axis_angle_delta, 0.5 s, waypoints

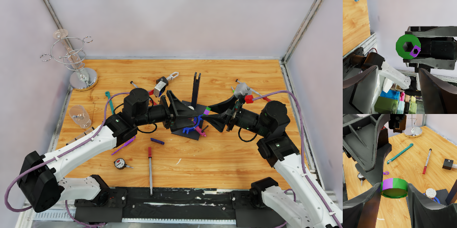R 221 -96 312, 43 90 1, 90 -43 -9, 38. L 209 -39 300, 31 -93 -20, 4 -20 98, 55. Camera -163 7 962, 50 3 -86, 2 -100 -2

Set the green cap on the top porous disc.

right position: 0.0 0.1 0.5; rotation: 0.43 -0.81 0.40 1.3; gripper: 0.0
left position: 0.4 -0.3 1.6; rotation: -0.59 -0.79 0.18 2.8; gripper: 5.6
